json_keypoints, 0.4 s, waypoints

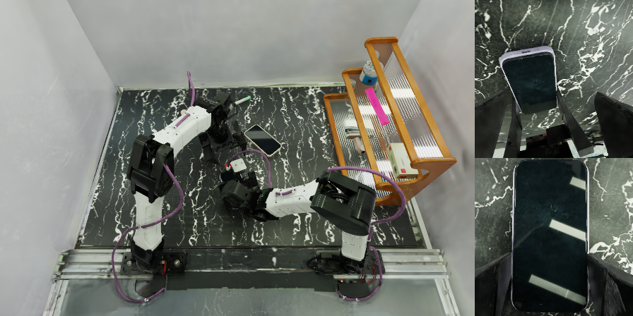R 236 40 21, 72 29 -63, 38 -93 0, 75. L 340 65 93, 7 -20 -98, 33 -92 21, 91. Camera -183 15 958, 51 3 -86, 0 -100 -3
{"right": {"points": [150.0, 5.5, 96.5, 218.4, 84.1, 20.4, 254.1, -3.9, 20.8]}, "left": {"points": [331.5, 88.8, 210.3, 358.6, 13.7, 104.9, 322.4, 116.1, 81.2]}}

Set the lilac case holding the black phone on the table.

{"right": {"points": [153.4, 13.6, 88.5, 231.0, 72.7, 12.6, 251.8, 16.8, 13.8]}, "left": {"points": [324.7, 91.0, 182.0, 337.1, 26.2, 67.4, 298.5, 130.0, 58.4]}}
